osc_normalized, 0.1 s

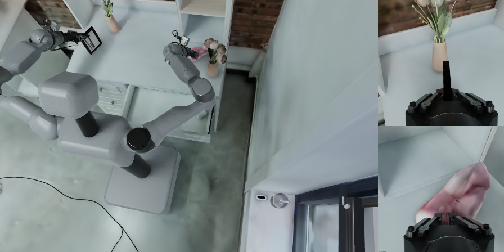R 695 -307 394, 59 -27 -76, -42 -91 0, 11. L 638 349 514, 67 -33 -67, -44 -90 0, 13. Camera -256 -545 1764, 32 13 -94, 19 -98 -7

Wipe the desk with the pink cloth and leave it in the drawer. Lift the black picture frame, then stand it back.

[-0.042, 0.152, -0.002, 0.002, 0.000, 0.006, 1.00, 0.000, 0.000, 0.000, 0.000, 0.000, 0.000, 1.00]
